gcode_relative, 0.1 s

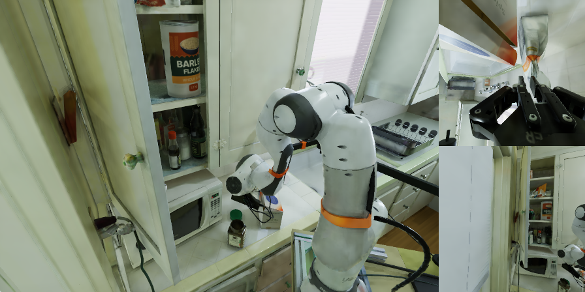R 259 -463 189, -25 -81 -54, 95 -30 1, 14. Camera 234 466 940, 21 -83 -51, -97 -24 0

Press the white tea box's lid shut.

G91 G1 X-9.2 Y11.5 Z-0.3 A2.8 B-0.8 C0.1 S0.3
